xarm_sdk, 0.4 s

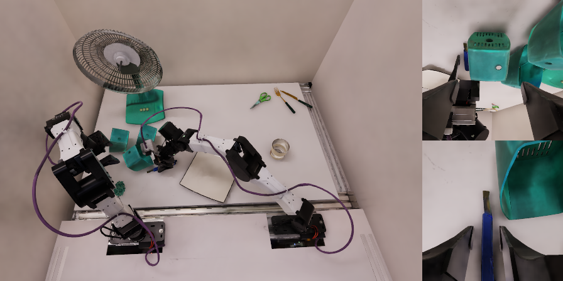R 277 251 23, -26 76 -60, 95 33 -1, 32. L 276 409 155, 9 -16 -98, 88 47 0, 81. Camera -210 42 964, 55 -3 -84, -5 -100 0
right.set_servo_cartesian([276.5, 251.3, 23.2, -179.4, -53.5, 108.5])
right.set_gripper_position(325)
left.set_servo_cartesian([276.1, 408.9, 154.7, 179.8, 10.8, 118.3])
left.set_gripper_position(837)

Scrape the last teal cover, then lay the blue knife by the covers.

right.set_servo_cartesian([278.7, 240.7, 56.4, -179.1, -53.3, 108.3])
right.set_gripper_position(330)
left.set_servo_cartesian([276.1, 408.9, 154.7, 179.9, 10.9, 118.2])
left.set_gripper_position(850)
